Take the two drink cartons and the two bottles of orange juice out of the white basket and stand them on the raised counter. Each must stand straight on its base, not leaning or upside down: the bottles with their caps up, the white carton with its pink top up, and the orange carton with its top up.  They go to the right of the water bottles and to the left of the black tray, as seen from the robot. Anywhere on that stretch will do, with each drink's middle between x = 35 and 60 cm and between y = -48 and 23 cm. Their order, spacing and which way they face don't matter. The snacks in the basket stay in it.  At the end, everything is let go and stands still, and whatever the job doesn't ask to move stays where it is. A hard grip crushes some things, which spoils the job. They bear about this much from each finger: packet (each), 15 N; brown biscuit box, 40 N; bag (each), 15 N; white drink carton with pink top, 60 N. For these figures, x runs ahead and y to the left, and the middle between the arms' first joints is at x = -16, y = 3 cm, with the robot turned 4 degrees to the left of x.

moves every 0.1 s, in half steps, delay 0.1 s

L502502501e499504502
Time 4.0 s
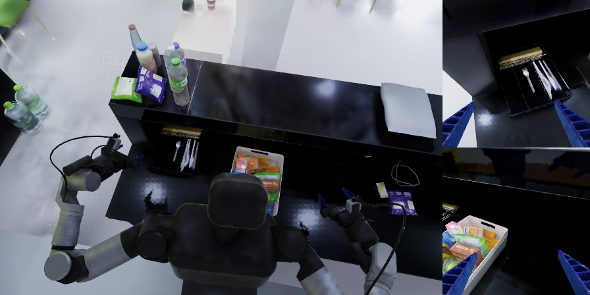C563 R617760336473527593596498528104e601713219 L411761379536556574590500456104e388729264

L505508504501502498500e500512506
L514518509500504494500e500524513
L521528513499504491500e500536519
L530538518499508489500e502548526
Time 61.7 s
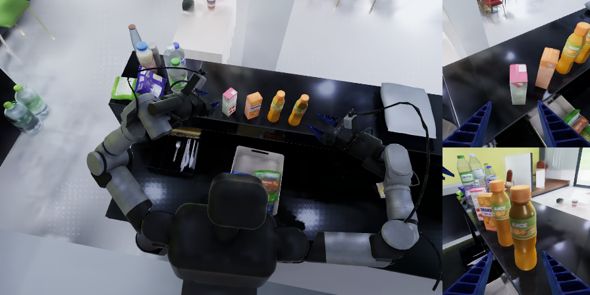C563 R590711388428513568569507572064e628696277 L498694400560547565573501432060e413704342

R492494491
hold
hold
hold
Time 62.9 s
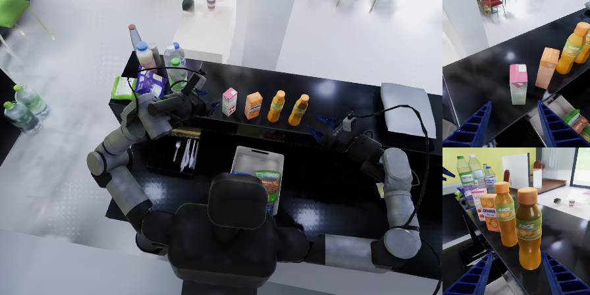C563 R589710387428513568570506572064e628696274 L498694400560547565573501432060e413704342

hold
hold
hold
hold
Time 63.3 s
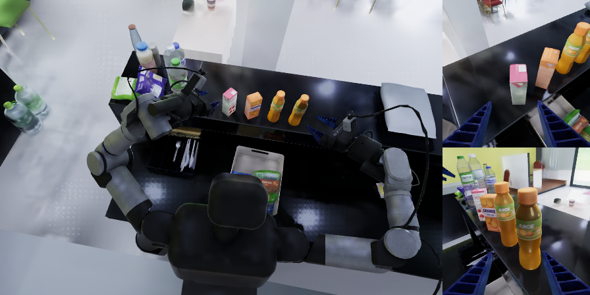C563 R589710387428513568570506572064e628696274 L498694400560547565573501432060e413704342

done
